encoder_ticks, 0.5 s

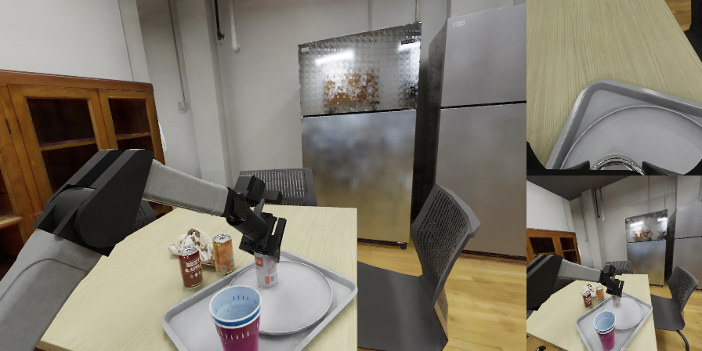R joints -18 139 109 -14 0 0, 576 -186 79, 68 -22 -70, -31 -95 0, 55. Camera -31 -349 452, 94 24 -23, 23 -97 -8
1843,3626,3288,1883,2045,2049,55

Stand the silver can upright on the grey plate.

1843,3624,3292,1876,2047,2048,46
